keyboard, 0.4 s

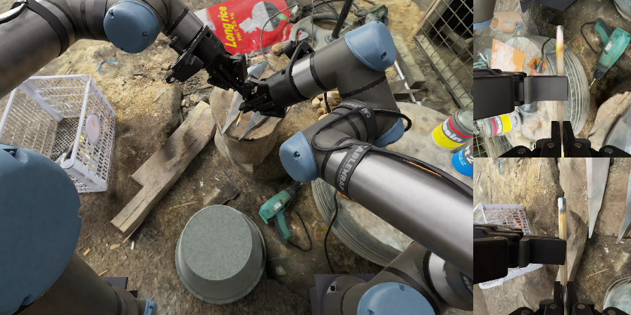R 26 514 386, -61 77 21, 73 64 -24, 6. L 28 511 431, 68 67 -30, -64 74 21, 5. Camera 982, 1 90 44, 100 -1 0

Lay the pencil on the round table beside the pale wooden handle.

R> x6 L> z24
